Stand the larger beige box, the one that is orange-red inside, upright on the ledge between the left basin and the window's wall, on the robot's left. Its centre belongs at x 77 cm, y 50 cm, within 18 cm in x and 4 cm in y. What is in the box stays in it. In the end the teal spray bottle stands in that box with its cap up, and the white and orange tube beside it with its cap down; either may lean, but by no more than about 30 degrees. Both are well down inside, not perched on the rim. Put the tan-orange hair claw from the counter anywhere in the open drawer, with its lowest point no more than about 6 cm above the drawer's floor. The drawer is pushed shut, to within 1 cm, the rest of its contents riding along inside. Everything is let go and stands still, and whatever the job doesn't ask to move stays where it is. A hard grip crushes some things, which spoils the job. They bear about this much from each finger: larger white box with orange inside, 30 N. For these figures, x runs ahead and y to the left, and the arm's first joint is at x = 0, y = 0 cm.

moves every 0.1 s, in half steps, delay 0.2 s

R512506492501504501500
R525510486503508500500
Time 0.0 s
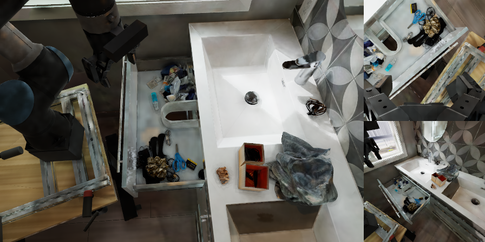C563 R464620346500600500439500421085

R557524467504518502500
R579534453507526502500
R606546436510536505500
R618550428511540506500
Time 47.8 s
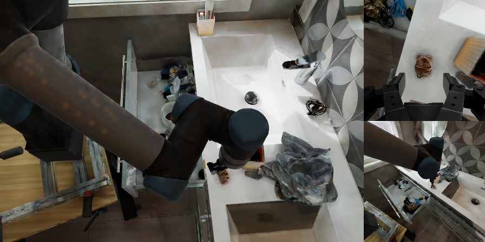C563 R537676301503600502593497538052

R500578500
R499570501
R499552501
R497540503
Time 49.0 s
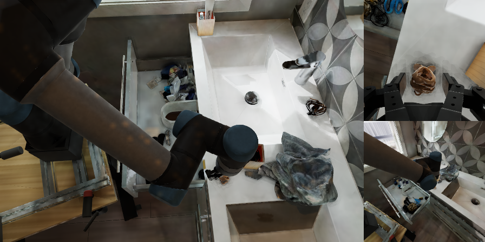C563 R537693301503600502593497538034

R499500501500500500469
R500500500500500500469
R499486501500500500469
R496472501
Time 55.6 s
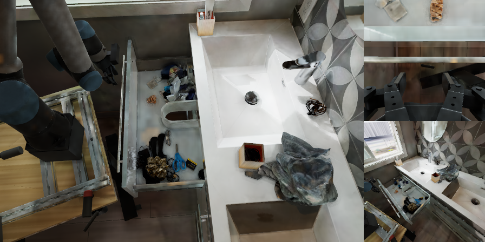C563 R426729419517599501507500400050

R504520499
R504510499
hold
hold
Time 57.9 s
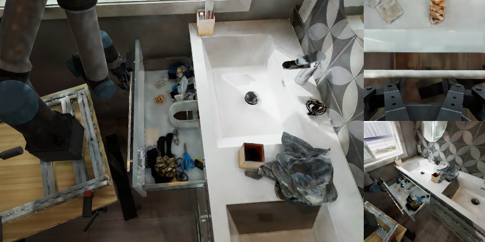C563 R442734420520598502508500400050

R611498509501500489500
R613500508501500489500
R616500508501502489500
R616500508501502489500
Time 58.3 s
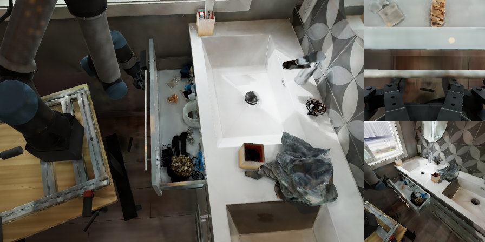C563 R462734422526596502508500400050

R616500508501500489500
R616500508501500489500
R607500508502500490500
R597500506500500492500
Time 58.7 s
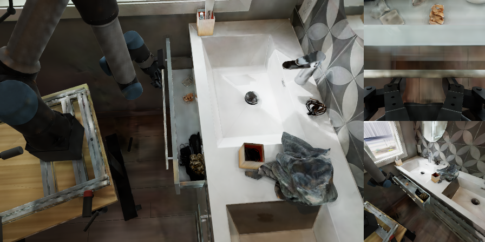C563 R486734424534594503507500400050

R580500505
R571500503
R555502504
R547502504
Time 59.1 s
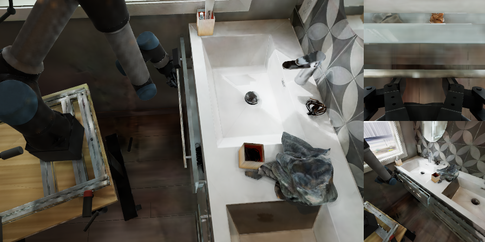C563 R501734425537593503507500400050

R530502503
R523500501
R510500499
R504502499
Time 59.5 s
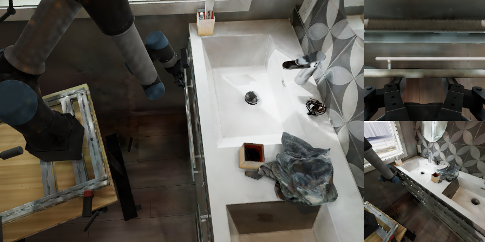C563 R506734425537593503507500400050

R500502500
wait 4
R483496499
R468494497
R434468495
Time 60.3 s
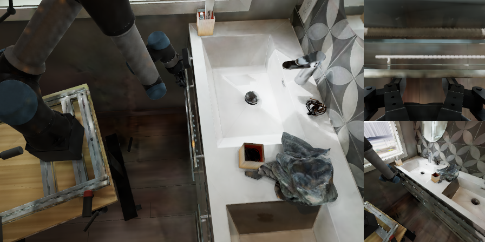C563 R506734425537593503507500400050

R414444495
R401418495
R407412496
R432430500
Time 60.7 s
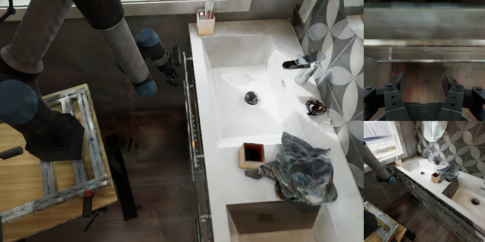C563 R492726423536593502507500400050

R456452499
R482478501
R492486500
R499494501
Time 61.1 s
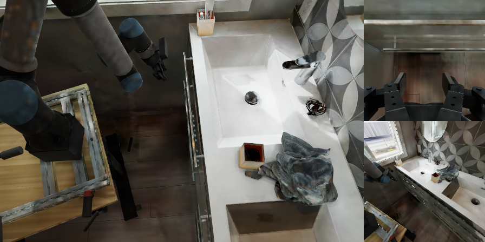C563 R482717423536593503507500400050

R499494501
R499496501
R499496501
hold
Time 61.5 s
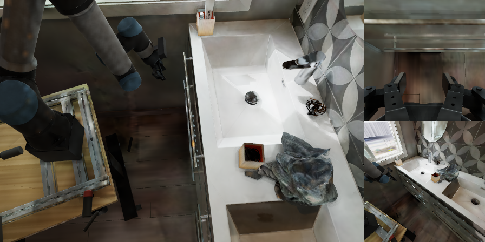C563 R482717423537593503507500400050

hold
hold
hold
hold
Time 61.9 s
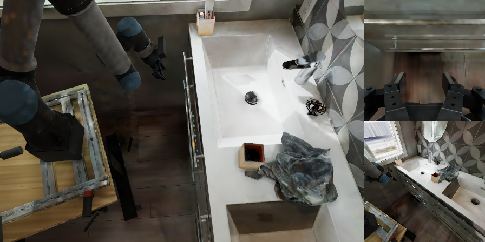C563 R482716423537593503507500400050

hold
hold
hold
hold
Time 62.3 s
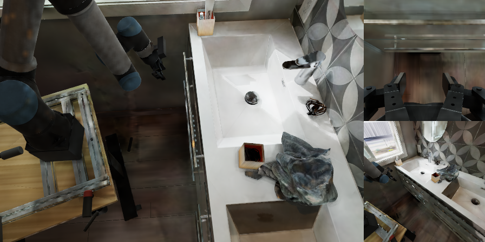C563 R482716423537593503507500400050

done
